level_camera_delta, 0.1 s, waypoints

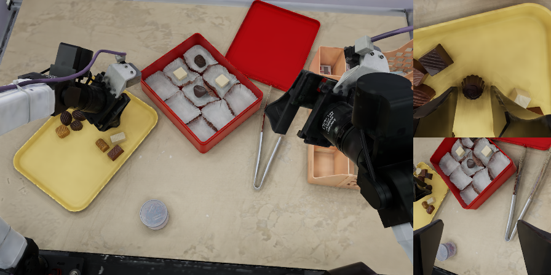R 154 545 274, -28 56 78, 90 43 2, 87. L -224 786 385, 37 87 33, 66 0 -75, 41. Camera 808, 1 92 39, 100 -1 0

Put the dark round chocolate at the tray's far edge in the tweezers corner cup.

R500500500 L499498502502500500499
